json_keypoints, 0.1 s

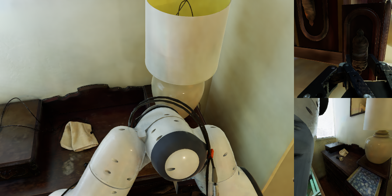R 188 -429 44, 94 2 -35, 35 1 94, 37. Camera -265 -119 1018, 72 -14 -68, -18 -98 0
{"arm": {"points": [75.5, -431.1, 86.2, 177.9, -429.4, 17.6, 197.8, -428.7, 70.7]}}

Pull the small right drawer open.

{"arm": {"points": [79.4, -430.5, 87.1, 179.4, -428.4, 11.6, 204.4, -428.0, 79.3]}}
